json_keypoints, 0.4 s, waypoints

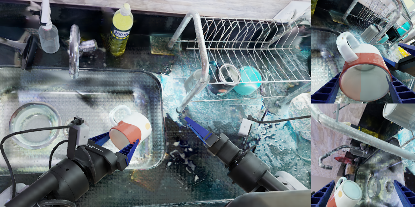R 352 -101 277, 77 61 -17, 10 -39 -92, 103. L 315 79 277, 63 -73 -26, -45 -62 65, 77. Camera 147 191 1031, 31 -24 -92, -7 -97 23
{"right": {"points": [259.6, -174.5, 297.5, 345.9, -77.1, 332.7, 358.2, -124.6, 220.4]}, "left": {"points": [239.5, 166.2, 308.3, 293.6, 48.7, 308.4, 337.0, 108.6, 245.7]}}

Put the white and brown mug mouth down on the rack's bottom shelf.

{"right": {"points": [230.4, -115.1, 293.5, 324.2, -28.2, 336.8, 298.0, -27.4, 216.2]}, "left": {"points": [240.2, 166.4, 311.7, 296.5, 52.5, 308.7, 334.7, 103.9, 253.9]}}
